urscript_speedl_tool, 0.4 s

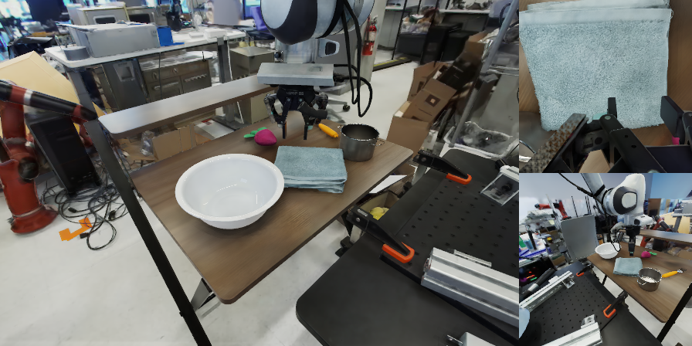R 76 293 562, 2 100 -2, -97 2 24, 46. Camera 380, -2 58 81, 100 3 0

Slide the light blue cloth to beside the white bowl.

speedl(in_tool([0.014, -0.029, 0.000, 0.00, 0.00, 0.01]), a=5)
rq_move(120)
